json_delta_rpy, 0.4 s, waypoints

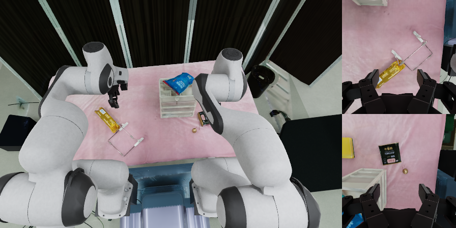R 341 -242 319, 4 2 -100, -100 -7 -5, 65. L 353 211 319, -2 -2 -100, -100 -6 2, 65. Camera -161 -29 1145, 47 -2 -88, -2 -100 1

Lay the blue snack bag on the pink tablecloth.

{"right": {"position": {"x": 18.3, "y": 12.5, "z": 6.3}, "rotation": {"roll": 1.2, "pitch": -2.5, "yaw": 5.9}, "grip": 0.08}, "left": {"position": {"x": 31.2, "y": -40.5, "z": 11.2}, "rotation": {"roll": -1.0, "pitch": 3.3, "yaw": 6.3}, "grip": 0.08}}
